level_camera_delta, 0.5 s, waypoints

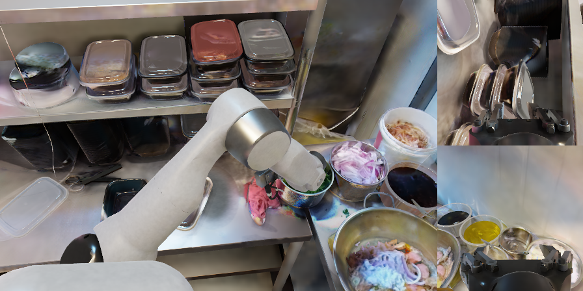R 607 620 -13, 64 58 50, 63 -2 -78, 88. L 24 764 688, -65 33 69, -22 -94 24, 39. Camera 922, 0 76 65, 100 0 0

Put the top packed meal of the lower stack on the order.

L511497504503504503501
